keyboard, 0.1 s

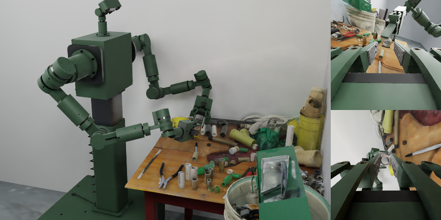R 161 735 1746, 44 28 86, -26 95 -17, 25. L 170 732 1796, -22 29 -93, -96 -24 15, 40. Camera 871, 0 34 94, 100 0 0

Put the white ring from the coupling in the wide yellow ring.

R> x6 L> a1 f1 s4
